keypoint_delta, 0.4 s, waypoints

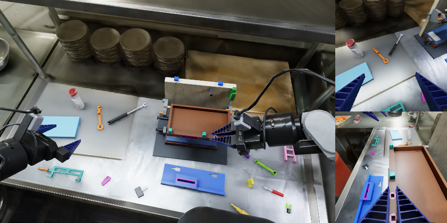R 140 668 303, -87 47 12, 13 0 99, 14. L -319 662 312, 43 58 69, 86 -2 -51, 103. Camera 851, 0 86 51, 100 0 0

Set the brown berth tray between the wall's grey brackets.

R499505501502501515499501487
